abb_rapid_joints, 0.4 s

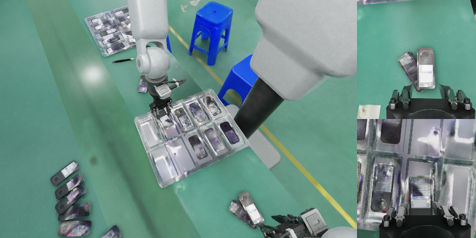R joints 36 48 -113 103 52 -32 -21, 379 -187 54, 0 10 -100, 100 1 0, 47. L joints 116 42 -26 -109 -35 -1 18, 291 347 100, -3 -20 -98, -99 17 0, 55. Camera 522 177 755, -25 -40 -88, -85 52 0
T_ROB_R: MoveAbsJ [36.2,47.7,-113.0,103.4,51.5,-32.1,-21.5], vmax, fine, tool0;
T_ROB_R: g_MoveTo 46.6;
T_ROB_L: MoveAbsJ [116.4,42.1,-26.3,-109.2,-35.4,-0.5,18.4], vmax, fine, tool0;
T_ROB_L: g_MoveTo 54.8;

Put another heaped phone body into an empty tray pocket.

T_ROB_R: MoveAbsJ [32.8,49.1,-110.8,103.0,60.9,-35.4,-13.7], vmax, fine, tool0;
T_ROB_R: g_MoveTo 35.5;
T_ROB_L: MoveAbsJ [117.1,41.4,-25.6,-107.7,-34.7,-1.7,18.5], vmax, fine, tool0;
T_ROB_L: g_MoveTo 54.0;
